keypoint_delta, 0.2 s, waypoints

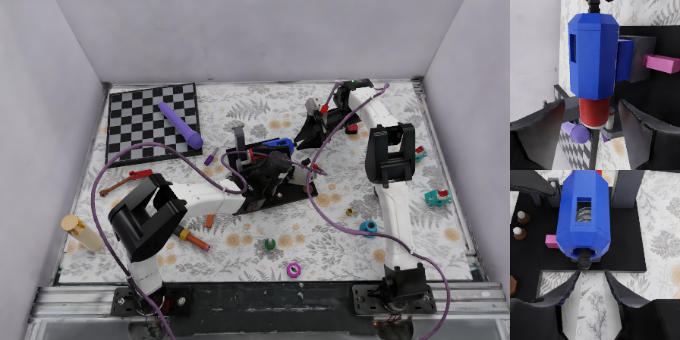R 112 870 616, -93 30 -23, -26 -4 97, 23. L 17 841 546, 27 48 83, 17 83 -53, 61. Camera 963, -2 86 51, 100 2 0

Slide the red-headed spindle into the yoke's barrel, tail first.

R497491492500488492498492501 L500499501498497501501505497
